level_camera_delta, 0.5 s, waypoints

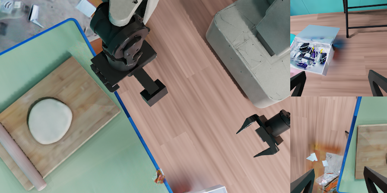R -41 606 183, -1 100 0, -78 -1 -63, 70. L 343 993 47, -63 62 -47, -51 13 85, 89. Base. Camera 763, 0 98 20, 100 0 0

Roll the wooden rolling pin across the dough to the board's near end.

R500500500500500500501 B525500500
